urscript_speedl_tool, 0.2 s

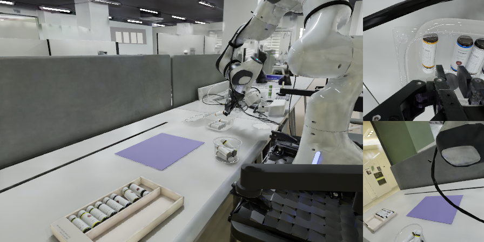R 262 329 1271, -26 87 42, -63 17 -76, 21. Camera 417, 0 28 96, 100 0 0

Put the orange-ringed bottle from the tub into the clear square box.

speedl(in_tool([0.019, 0.006, 0.034, 0.00, 0.00, 0.00]), a=5)
rq_move(255)
